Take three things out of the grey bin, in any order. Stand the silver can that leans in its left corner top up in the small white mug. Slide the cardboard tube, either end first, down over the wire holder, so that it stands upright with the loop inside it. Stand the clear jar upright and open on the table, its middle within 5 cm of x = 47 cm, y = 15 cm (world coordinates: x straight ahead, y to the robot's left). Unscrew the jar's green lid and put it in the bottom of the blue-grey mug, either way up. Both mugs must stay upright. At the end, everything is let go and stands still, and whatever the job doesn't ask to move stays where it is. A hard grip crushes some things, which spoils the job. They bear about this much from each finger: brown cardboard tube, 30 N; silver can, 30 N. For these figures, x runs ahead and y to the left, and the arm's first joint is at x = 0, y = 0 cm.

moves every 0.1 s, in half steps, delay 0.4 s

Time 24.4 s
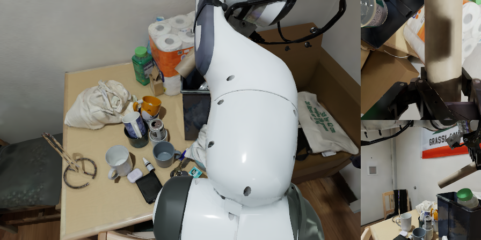C555 R530605412488583554425457550046e515587264

R361496389518498474500
R364502394520498473500
R364504400523498474500
R363502407525496473500
R365500411525496473500
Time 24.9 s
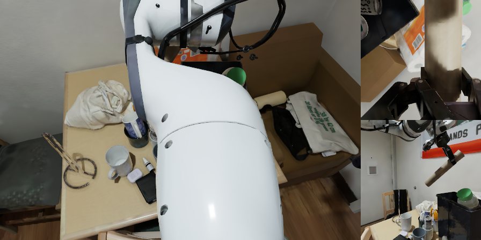C555 R501599400499578563418463544046e506574242

R368498416525498473500
R369494420523498474500
R369490425524498475500
R372488426523500474500
R375486426523502474500
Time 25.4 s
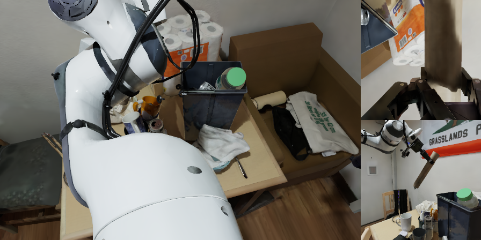C555 R471598383510567574411473537046e504570225

R375484428524502471500
R375484433525504473500
R373484438525504473500
R373490447522504476500
R373494456517504481500
